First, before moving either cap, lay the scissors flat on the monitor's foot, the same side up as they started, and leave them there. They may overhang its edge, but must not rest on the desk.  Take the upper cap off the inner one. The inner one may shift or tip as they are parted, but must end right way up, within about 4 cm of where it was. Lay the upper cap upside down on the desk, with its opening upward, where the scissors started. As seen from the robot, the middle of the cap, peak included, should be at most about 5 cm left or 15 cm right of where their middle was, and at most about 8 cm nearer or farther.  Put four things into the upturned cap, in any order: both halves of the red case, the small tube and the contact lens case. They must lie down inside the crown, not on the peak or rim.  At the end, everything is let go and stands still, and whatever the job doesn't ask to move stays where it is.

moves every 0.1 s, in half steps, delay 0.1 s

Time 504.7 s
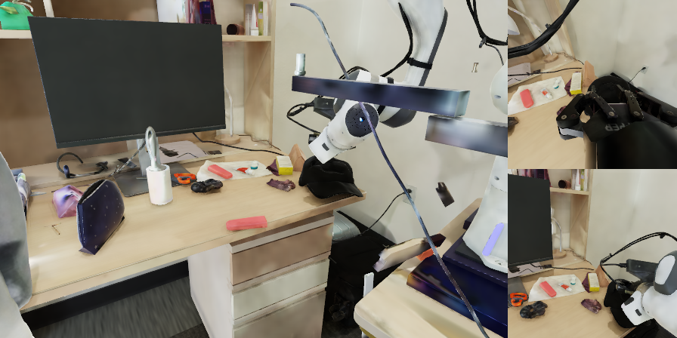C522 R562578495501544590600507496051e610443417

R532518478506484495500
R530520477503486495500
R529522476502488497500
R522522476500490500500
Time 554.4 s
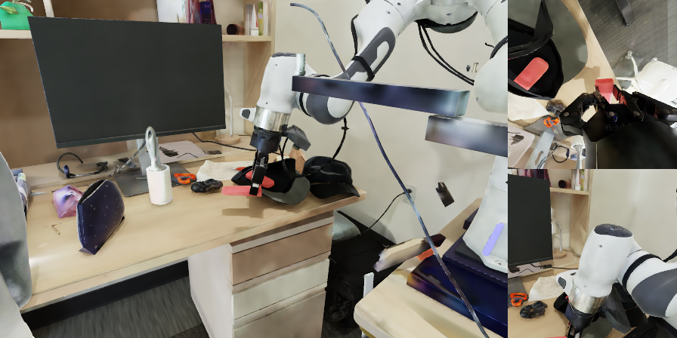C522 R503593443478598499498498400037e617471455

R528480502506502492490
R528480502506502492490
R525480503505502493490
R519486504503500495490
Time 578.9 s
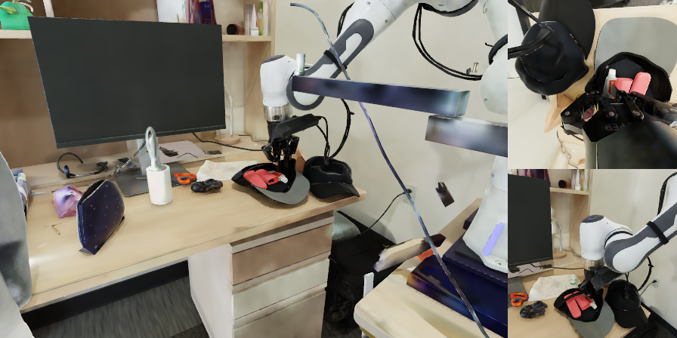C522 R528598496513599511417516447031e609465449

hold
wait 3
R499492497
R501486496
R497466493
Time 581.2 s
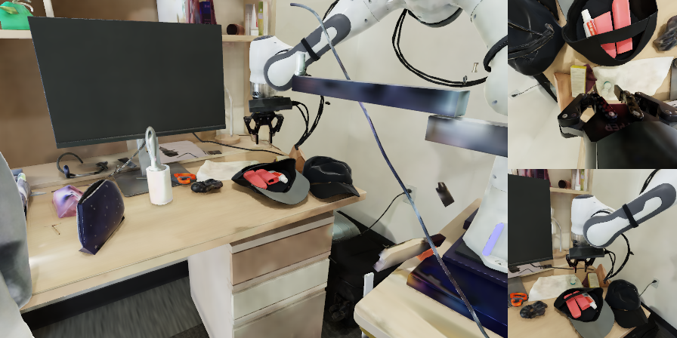C522 R512584524503598517401505488045e602473451

R473564557498526503500
R477564550496522502500
R481560545497522501500
R485556543497520501500
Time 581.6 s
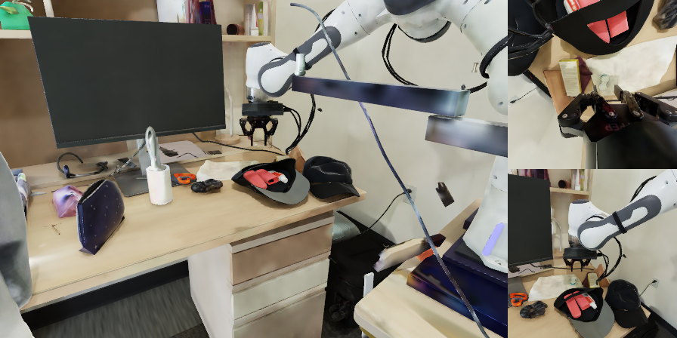C522 R508588532501598519400501497045e598481454

R488556538497520498500
R493556531495518497500
R497552525495516497500
R502552521495516497500
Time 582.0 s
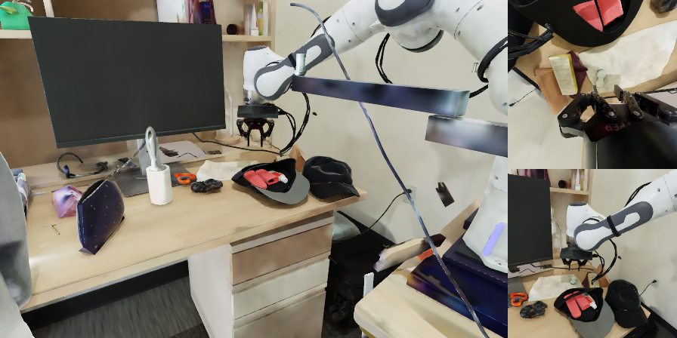C522 R505591537499598520400499502045e595486456

R506550519493516495500
R506550519493516495500
R506552519493516495500
R510550514495514494500
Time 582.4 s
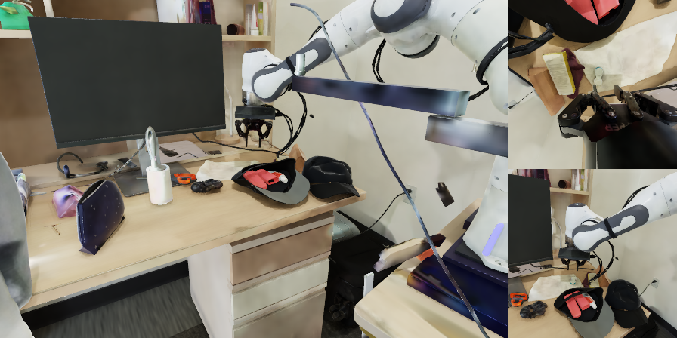C522 R503592539498598520400497505045e593490456

R513548509495512494500
R517546504493510493500
R518542503493510493500
R518542503493510493500
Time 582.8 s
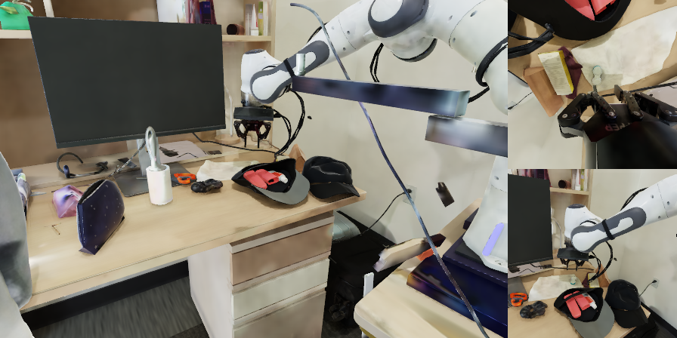C522 R502593541498598521400497506045e592492456

R519542501493510493500
R515538503495508494500
R509528504497506498500
R504514505
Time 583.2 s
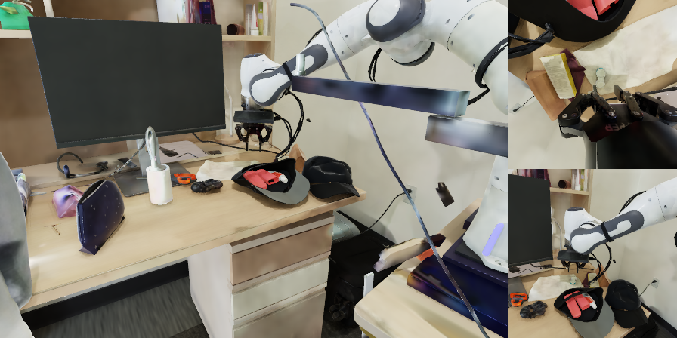C522 R504597540502598518400500509045e592494457

R501502506
R501494503
R500492500
R499494497
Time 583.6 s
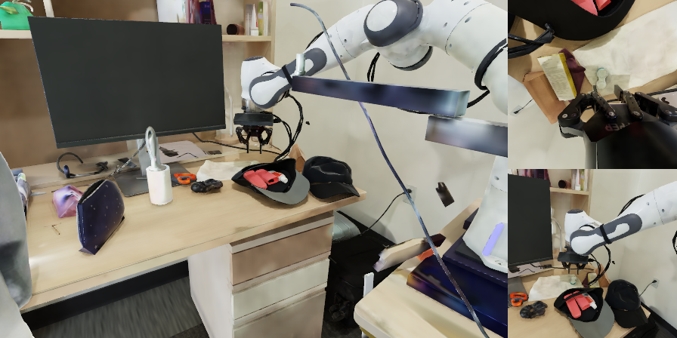C522 R504599541502598517401500511045e591497457

R501496496
R502498497
R502498497
R504498498
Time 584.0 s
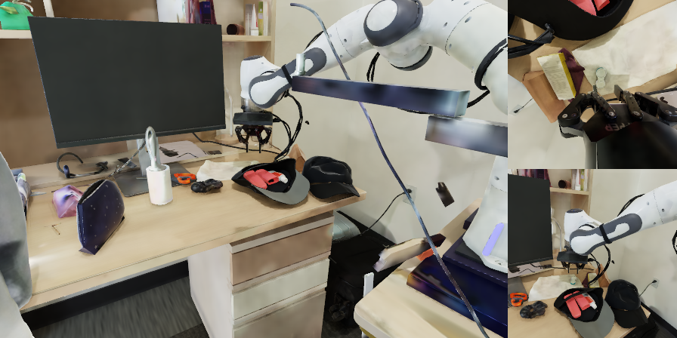C522 R504598541502598518401500510045e591497457

R504498498
R504498498
R505506496
R505512496
R507528497
R507542497
R507558500
R506566502
R501564506
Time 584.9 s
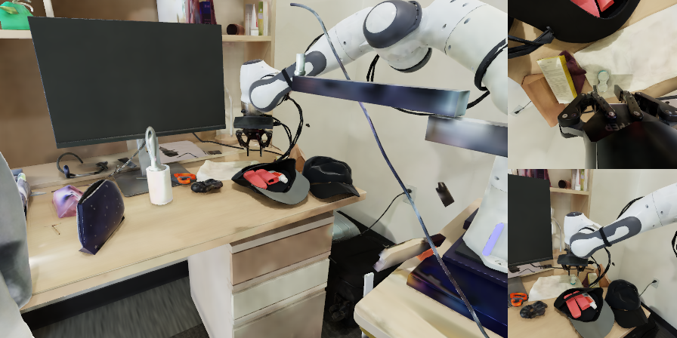C522 R505603540503599517401502510045e591498458

R496556509
R493542514504498505500
R490530518504498505500
R487520518505498506500
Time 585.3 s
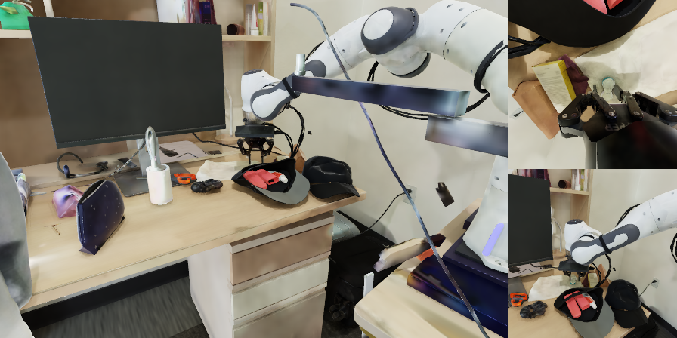C522 R507610538504599515401503510045e591501458

R486514520505498506500
R487510518505498506500
R487510518505498506500
R487510518504498505460
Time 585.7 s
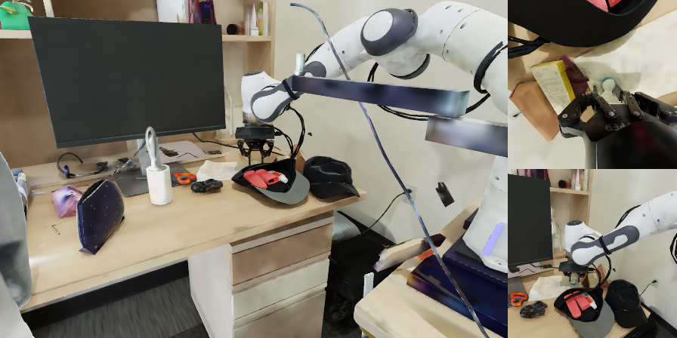C522 R507611538504599516401503510045e591502458

R489510516504498505460
R490510515505498503460
R493508510503498502467
R494508505502498501472
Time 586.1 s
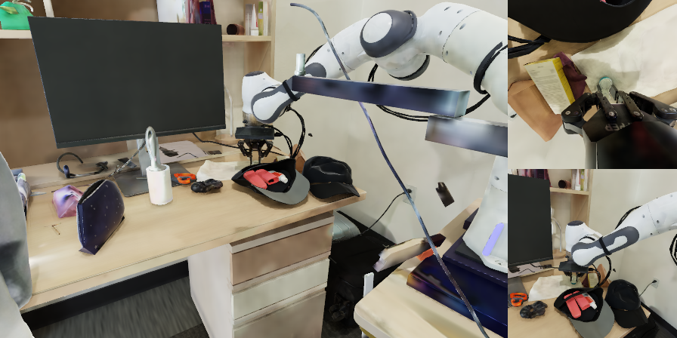C522 R506611540502598517401500510028e591503459

R497508501500498500472
R498508499500498500472
R499508497
R499508497
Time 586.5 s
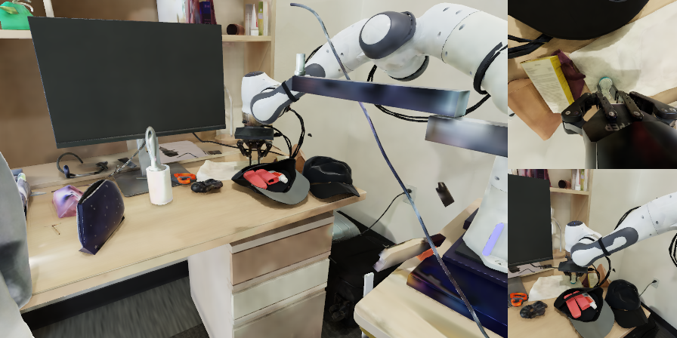C522 R505611541502598518400500510028e590503458

R499508497
R499508497
R499500497
R499494497
R502476494
R502458490497498501490
R506430477497492501490
R511402466498486499490
R516386448497482501490
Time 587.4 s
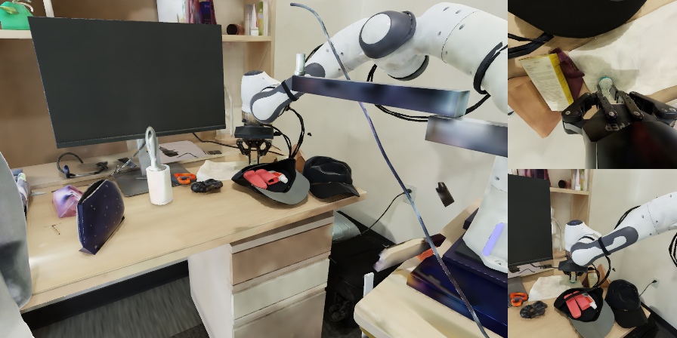C522 R504609541501598519400500507028e590502458

R527382436497480498490
R536402435495482497490
R539422437495486497490
R536448447495490497490e534414482
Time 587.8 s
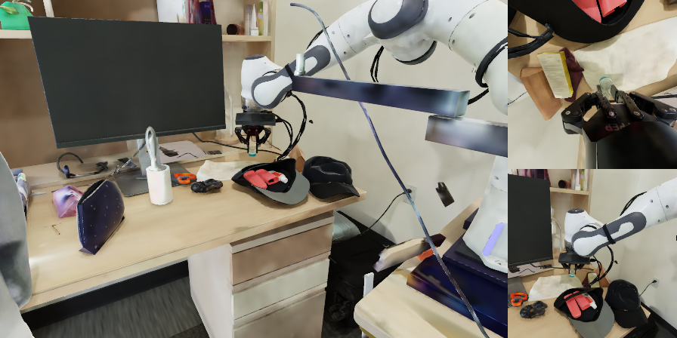C522 R503596538499598520400499499028e593492457

R532464457495494497490e526434484
R528472463495496497490
R527476472
R524474475
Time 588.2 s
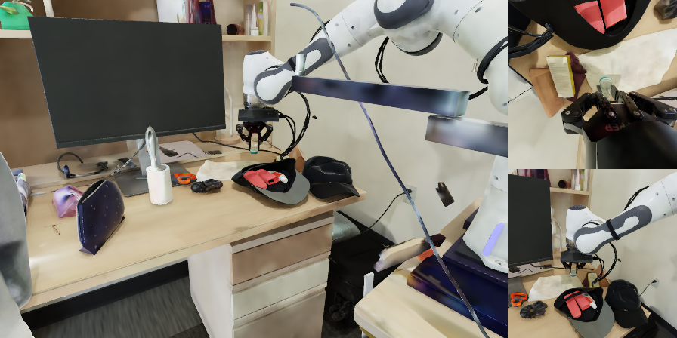C522 R504594535499598519400499496028e595487456

R525474478
R522474479
R518482478
R512492476
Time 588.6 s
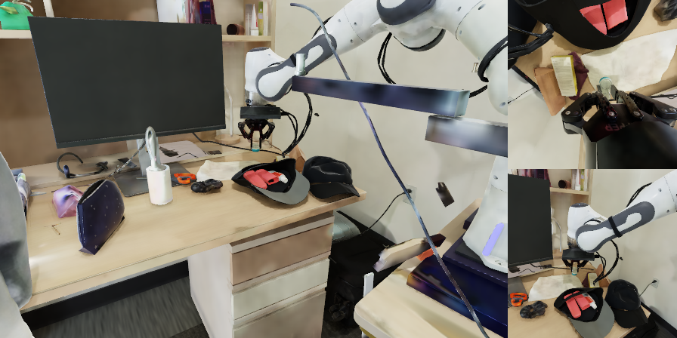C522 R506591535499598519400499496028e596485456

R505504479
R500508486
R498508496
R496504502
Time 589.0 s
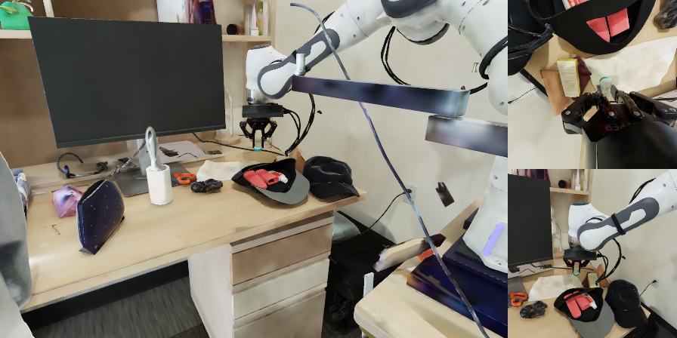C522 R508590532500598518400501495028e597482455

R494502505
R494500505
R494502505
R494502505
R494502505
R495502504
R495502504
R495502504
R495502504
R495504504
R496504502
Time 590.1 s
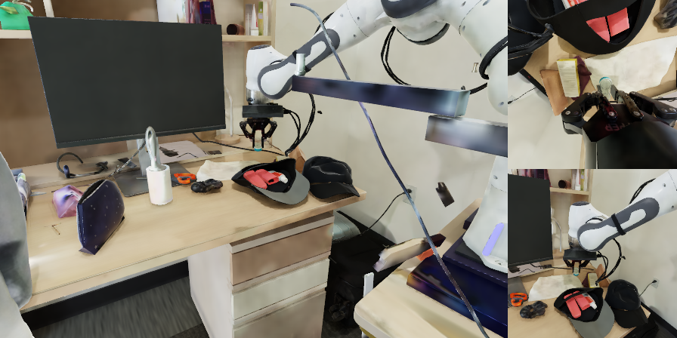C522 R508590532500598518400501495028e597482455

R496504499
R497502498
hold
hold
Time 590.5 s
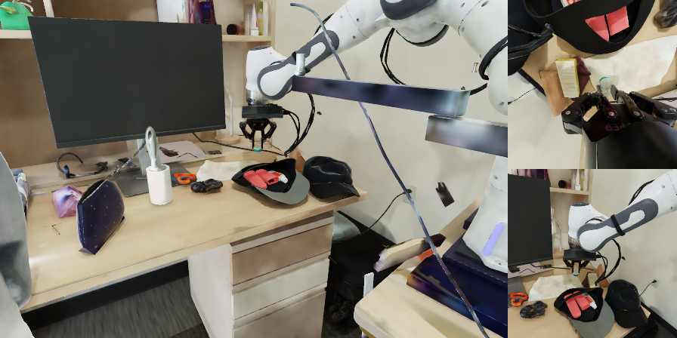C522 R507591532499598518400500495028e597482455

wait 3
R501498488501496498490
R500494476501492496490
R498490447500484493490
R501486421500476490490
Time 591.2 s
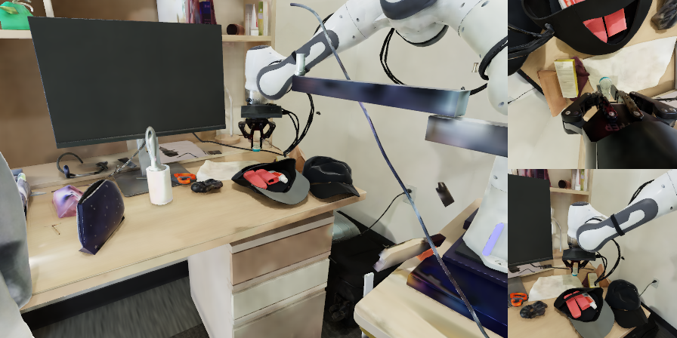C522 R506590531499598517400500494028e597482455

R508486425500476490490
R516480417502472487490
R523474411503470485490
R525472401501466484490
